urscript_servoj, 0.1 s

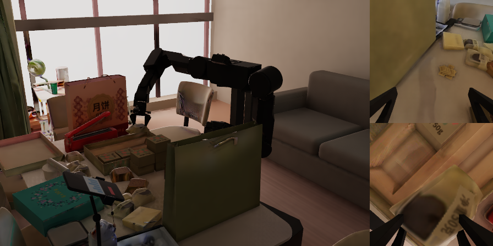R joints -15 90 47 -112 -71 9 40, 405 -402 127, 28 19 -94, 60 -80 2, 60. L joints -9 8 -24 123 -32 32 -59, 467 153 168, 85 31 -42, 34 -94 0, 99. Torso joints 80. Base. Camera 1542 1156 848, -65 -68 -34, -72 69 0
servoj([-0.2602, 1.5700, 0.8126, -1.9581, -1.2343, 0.1592, 0.7064]) # right
rq_move(102) # right
servoj([-0.1517, 0.1336, -0.4160, 2.1514, -0.5501, 0.5645, -1.0233]) # left
rq_move(2) # left
set_torso([0.080])
set_base([0.000, 0.000, 0.0000])

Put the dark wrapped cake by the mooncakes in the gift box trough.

servoj([-0.2184, 1.5233, 0.8607, -1.9156, -1.1661, 0.1457, 0.6466]) # right
rq_move(119) # right
